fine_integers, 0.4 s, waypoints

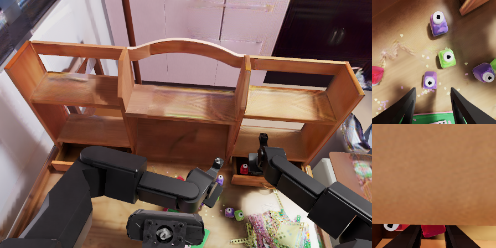R 475 -270 31, 26 0 -96, 0 -100 0, 27. L 346 -77 65, 22 -13 -97, -49 -87 1, 45. Camera 1 -25 859, 62 3 -78, 8 -100 2
47481,-26951,3080,-31108,5,-4192,2744,34609,-7725,6507,29453,-7694,3851,4549

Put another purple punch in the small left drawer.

47479,-26935,3074,-31109,4,-4201,1719,34853,-7017,1308,29229,-8510,3762,4580
